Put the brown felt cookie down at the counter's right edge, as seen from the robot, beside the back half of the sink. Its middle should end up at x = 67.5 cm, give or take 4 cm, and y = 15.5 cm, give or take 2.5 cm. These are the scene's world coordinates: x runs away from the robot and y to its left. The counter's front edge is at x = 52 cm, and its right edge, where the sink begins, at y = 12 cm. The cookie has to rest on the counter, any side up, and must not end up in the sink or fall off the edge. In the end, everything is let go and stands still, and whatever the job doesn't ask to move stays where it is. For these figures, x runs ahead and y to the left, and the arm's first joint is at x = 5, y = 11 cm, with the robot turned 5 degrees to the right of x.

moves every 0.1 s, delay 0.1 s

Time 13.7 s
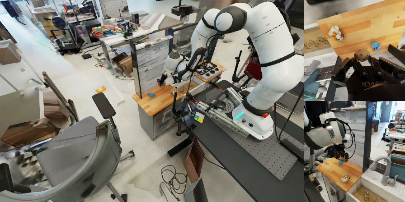C549 R523695465484596522409494460046e593547416

R528497520499501503490
R531499524499502503490
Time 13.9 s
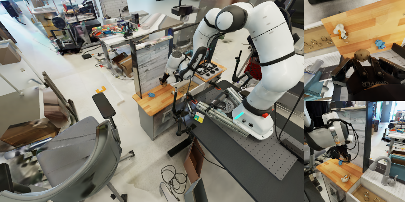C549 R527696469484596522408494461046e595547418

R523498517499501503490
R521505516499501503490
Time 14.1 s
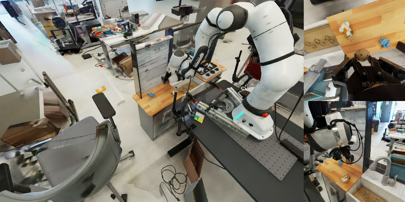C549 R532696473485596523408494462046e597547420

R520513516499501503490
R521520518499501503490
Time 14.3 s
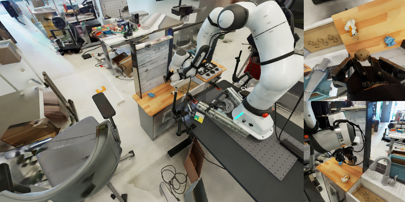C549 R536696477485596523407495463046e600548421

R517530517500501504490
R511535515500501504490
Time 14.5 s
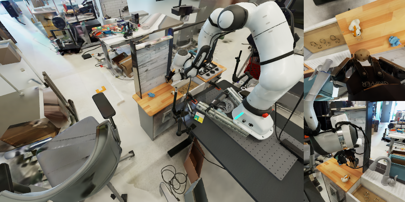C549 R540699479486596522407495464046e601549423

R504535512500501504490
R497531509501500504490
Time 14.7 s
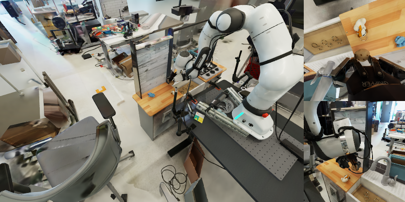C549 R544703480486597522406494465045e601552425

R493526508501500504490
R492521508501499503490
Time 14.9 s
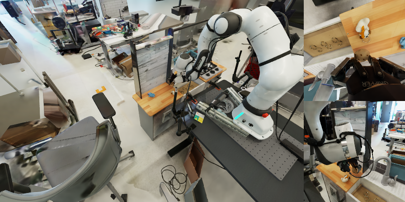C549 R545708481486597522406494466045e600556426

R491517506502499503490
R491514506502499503490
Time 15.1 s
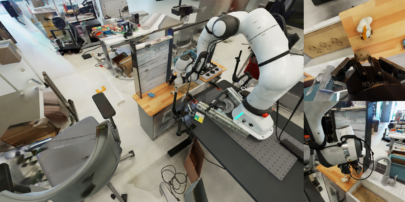C549 R545711481486597522406494466045e600559427

R491510505502499503490
R491510504501500503490
